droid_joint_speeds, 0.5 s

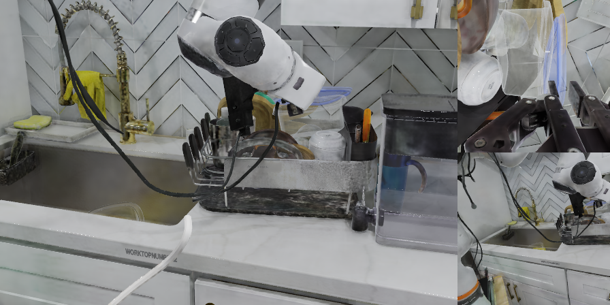R joints -19 7 9 -112 93 142 -41, 738 -31 250, 79 49 -37, 13 45 88, 19. Camera 76 -760 442, 53 79 -32, 83 -56 0

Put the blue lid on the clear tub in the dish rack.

[-0.05, -0.15, -0.04, -0.14, -0.04, -0.10, 0.03, 0.68]
